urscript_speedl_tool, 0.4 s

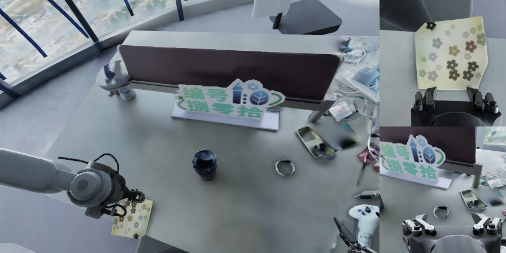R 306 483 15, -8 58 81, 99 -2 11, 89. L -314 689 95, 0 100 0, -98 0 22, 61. Camera 704, -13 86 50, 99 15 0

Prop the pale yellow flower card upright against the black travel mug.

speedl(in_tool([0.000, 0.000, 0.000, 0.00, 0.00, 0.00]), a=5) # right
rq_move(0) # right
speedl(in_tool([0.004, 0.015, -0.092, 0.10, -0.02, -0.04]), a=5) # left
rq_move(84) # left
